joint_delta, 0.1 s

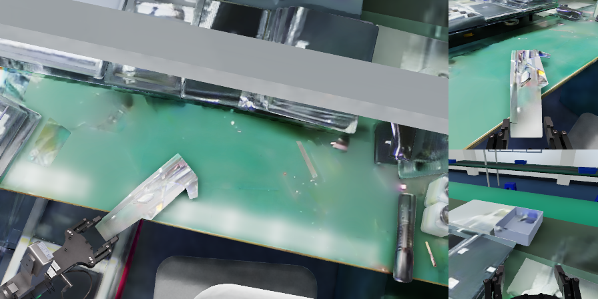R joints -14 29 29 -125 28 40 25, 471 -339 290, 94 26 -22, 26 -96 0, 70. L joints 53 22 -26 -99 -21 -26 -59, 216 290 28, 68 -67 -30, -70 -71 0, 48. Camera 101 33 1089, 28 2 -96, 8 -100 0

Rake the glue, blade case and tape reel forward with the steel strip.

L502498500495501501503456
